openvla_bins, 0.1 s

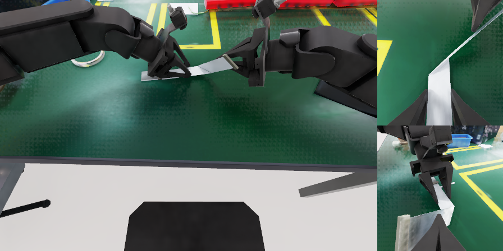R 72 -141 366, -88 -9 47, 33 -82 47, 0. L -7 -145 431, 77 26 58, 8 87 -49, 31. Base. Camera 321, 0 -50 -87

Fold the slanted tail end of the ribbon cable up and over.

128 134 131 124 135 125 0 129 129 129 128 123 133 69 128 128 128
